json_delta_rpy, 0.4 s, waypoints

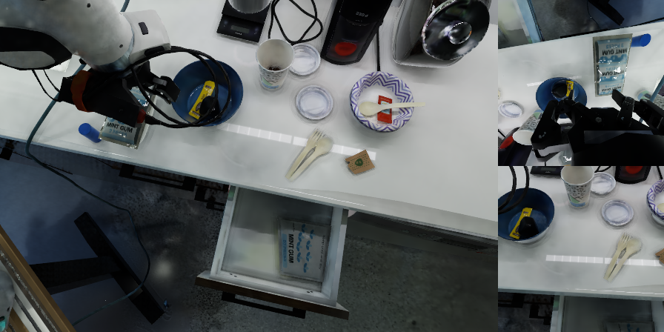R 623 45 132, 7 6 -100, -47 88 2, 84. Camera 575 -324 732, 16 18 -97, 74 -67 0

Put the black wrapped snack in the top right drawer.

{"arm": {"position": {"x": 99.8, "y": -42.2, "z": -6.2}, "rotation": {"roll": -3.9, "pitch": 4.3, "yaw": -11.0}}}
